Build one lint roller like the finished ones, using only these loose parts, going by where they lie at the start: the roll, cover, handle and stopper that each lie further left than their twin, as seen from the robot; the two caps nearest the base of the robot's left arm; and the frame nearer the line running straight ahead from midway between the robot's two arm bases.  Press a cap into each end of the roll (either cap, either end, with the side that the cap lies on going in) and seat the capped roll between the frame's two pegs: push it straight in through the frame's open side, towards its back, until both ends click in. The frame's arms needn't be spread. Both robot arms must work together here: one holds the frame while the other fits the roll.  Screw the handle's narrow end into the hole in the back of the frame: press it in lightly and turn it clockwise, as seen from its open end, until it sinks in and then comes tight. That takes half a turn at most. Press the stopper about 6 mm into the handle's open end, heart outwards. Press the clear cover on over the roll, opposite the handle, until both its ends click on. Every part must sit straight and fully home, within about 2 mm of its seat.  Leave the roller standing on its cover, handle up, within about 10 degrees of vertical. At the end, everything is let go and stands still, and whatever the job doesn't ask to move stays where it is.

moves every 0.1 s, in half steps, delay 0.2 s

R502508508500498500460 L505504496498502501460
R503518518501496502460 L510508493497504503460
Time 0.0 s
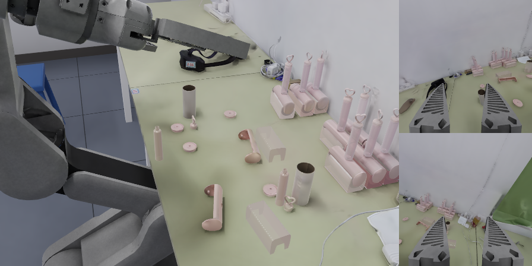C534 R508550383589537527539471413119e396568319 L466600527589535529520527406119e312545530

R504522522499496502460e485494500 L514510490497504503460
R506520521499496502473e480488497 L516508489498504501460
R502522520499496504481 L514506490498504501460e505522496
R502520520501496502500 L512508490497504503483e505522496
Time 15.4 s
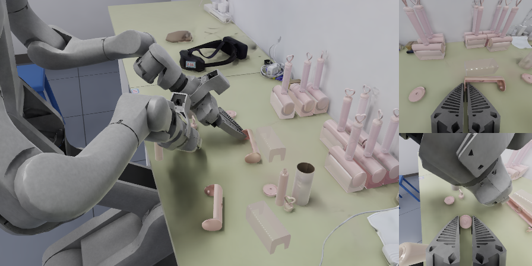C534 R493662477518569570597500475036e439591345 L532661485570571505507500400003e397599519

R499502498500500500483
hold
hold
hold
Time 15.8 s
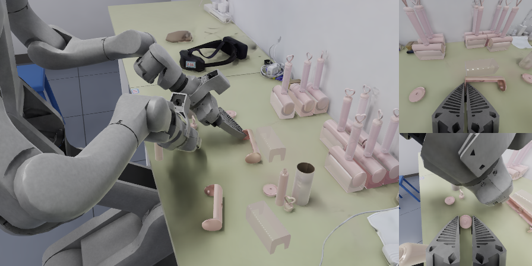C534 R493662477518569570597500475036e439591345 L532661486571571505507500400003e396599520

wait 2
R500482500 L488482516
R499464502 L478464531
R501450510500498500490 L475458543502508493499
R500448515500496500490 L477458542501516487499
R502446522502494499490 L478460548502520485499
R500446529502492501490 L479458550501522483499
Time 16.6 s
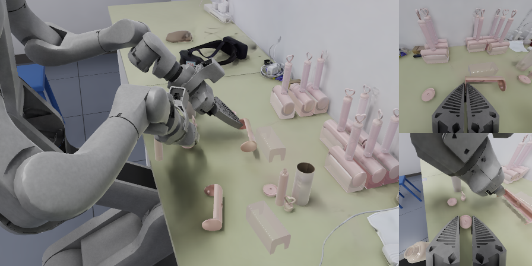C534 R491656477516571569597501477036e441591346 L528652492574567501502499400002e390596527

R499446532502492501490 L479458552503522482499
R501444533504492499490 L478460554503520480499
R497446534504490499490 L479462550503520480499
R497446532502490501490 L476462548503520480499
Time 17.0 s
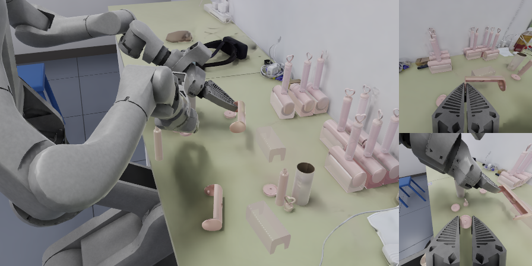C534 R490648482511570570598502482036e446590349 L525643501582556489487499401002e378586542

R495448533502492501490 L478462546503518480499
R495448533502492501490 L476466546503518480499
R494454531502492499490 L483484528527524484499
R500460529502492499490 L489502512550526486499
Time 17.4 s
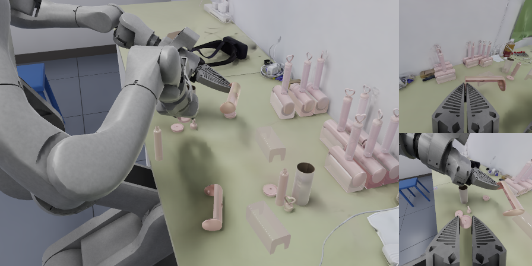C534 R488641487506570571599504488036e451590354 L522633509587544478474503403002e368576550

R495468526502494501490 L496504499552526487499
R499470527502494499490 L502494499556528486499
R498472528502494499490e534484517 L502494501562530484499
R501474527e533482513 L505490503552526485499
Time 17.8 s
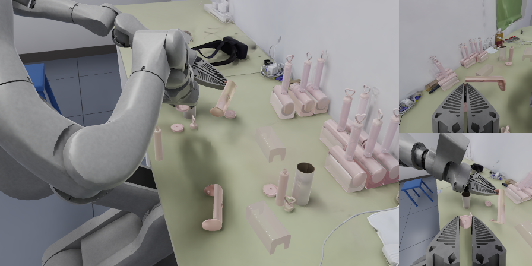C534 R487636491503570571600504492036e456589358 L520635511587544478460540418002e368568554

R512474526503496497490 L505492503554528485499
R507476531 L503494503562530484499
R504478530502496499490 L504494505552526487499
R504482530502496499490e527486521 L503492503551526488499
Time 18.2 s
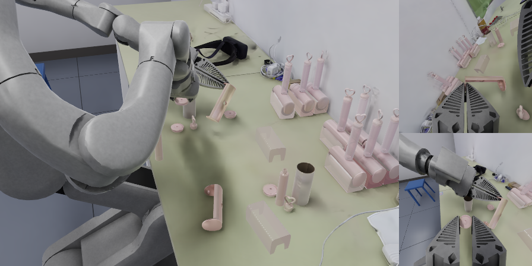C534 R487633496500570572600504495036e461587361 L520635511588543478452573451002e372562558

R504484530501494498490e529484521 L503496503560528485499e508488506
R509480531 L503496503552524485499e505494503
R509482531 L494498508525518485499
R505488532502496499490 L487498520507516481499
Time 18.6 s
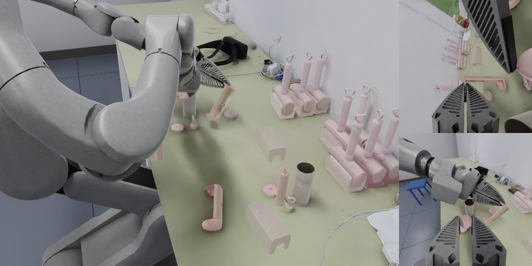C534 R487631500499570572600504498036e465585365 L520634511588542479455589490002e374559559

R507490531e523486521 L482502530503514480499
R507488523e520484511 L485508519501508489499
R509486524503498497490 L487508518501508489499e490514493
R509492531 L485502521501512481499e491522490
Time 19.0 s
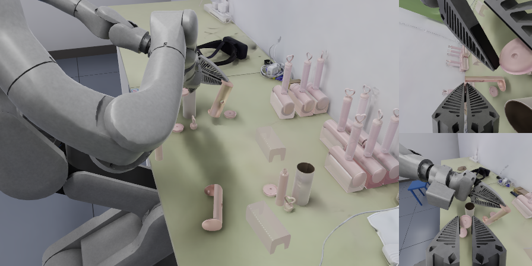C534 R487631505497570571600504500036e467584370 L518633515591532472466594496002e373558560

R508492535501498498490 L479508523500514479499
R505490526 L485506515501508487499
R505492526501498498490 L492498517501506487499
R505496526501496498490 L490496517499508484499
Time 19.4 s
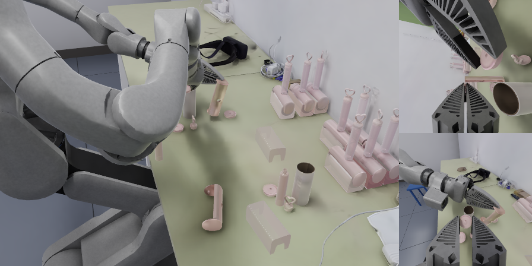C534 R488631509497570572600503501036e469583373 L515633519591521465477597499002e373561558

R504494530e515488516 L490498522501510481499
R506492529 L493496521501508483499
R508490527 L497498518501506487499
R505490526503498497490 L497500511499504490499
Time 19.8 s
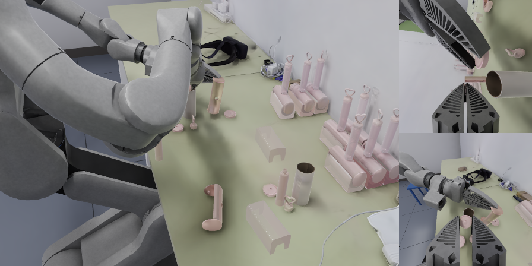C534 R489633513497570571600503502036e470583376 L513633522591511460489599501002e376564557

R507492523 L497500511499504490499
R504492522 L496502509500504492499
R504492520 L498500509500502492499
R503492518 L498500507500502494499
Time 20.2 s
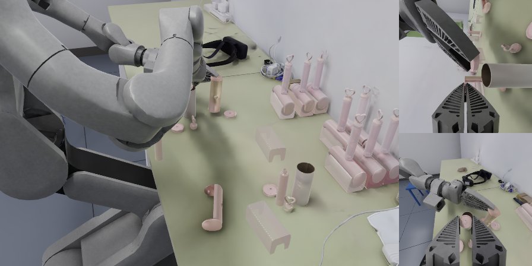C534 R490633516497570572600502503036e471582378 L512634524590504457495600501002e379567556

R502492516501498498490 L499502504501502496499
R502492514 L501504504
R502492514 L501506502
R502492516 L500506500
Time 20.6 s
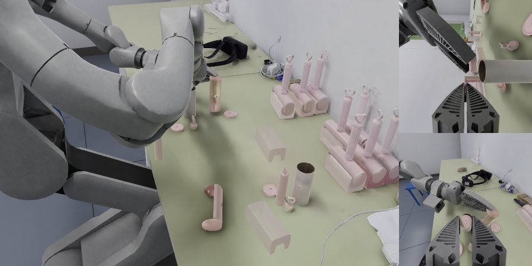C534 R490634518497570572600501503036e471582381 L511634525590501456499600501002e381569555

R502492516 L502508499
R502492514 L502508499
R502492514502498499490 L500508500
R502492514 L500508500499502498499e504514491
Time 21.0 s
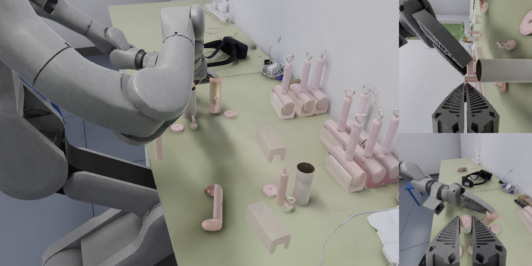C534 R490634520497570572600501503036e472582382 L511635526590501456499600501002e382570555

R504490513 L500508500e504516491
R502492514501498498490 L502508499
R502492514 L499510498
R502490516 L500508500
